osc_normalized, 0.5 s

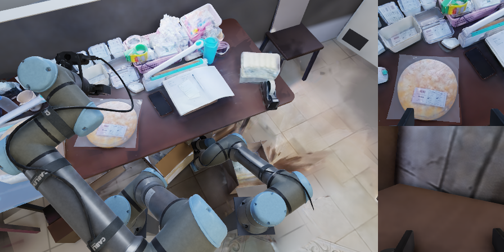R 597 6 -611, 25 52 -82, -61 -57 -55, 88. L 375 339 444, 51 1 -86, 0 -100 -1, 87. Camera -105 16 1074, 47 -1 -88, -3 -100 0

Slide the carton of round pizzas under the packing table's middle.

[-0.043, 0.020, 0.009, 0.012, -0.013, -0.038, -1.00, 0.000, 0.000, 0.000, 0.000, 0.000, 0.000, -0.99]
